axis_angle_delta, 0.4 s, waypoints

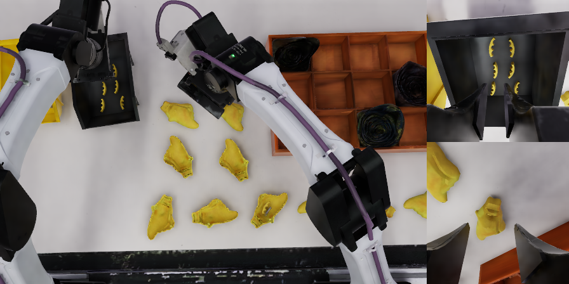R 412 -24 56, 19 22 -96, 80 -60 2, 60. L 455 230 74, 35 10 -93, 9 -99 -7, 21. Camera 155 -8 863, 19 0 -98, 0 -100 0

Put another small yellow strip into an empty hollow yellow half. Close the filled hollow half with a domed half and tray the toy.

right position: -0.7 -0.4 -1.4; rotation: -0.77 0.55 0.32 4.5; gripper: 6.0
left position: 0.0 -0.1 -2.1; rotation: -0.12 0.84 -0.53 2.8; gripper: 2.1
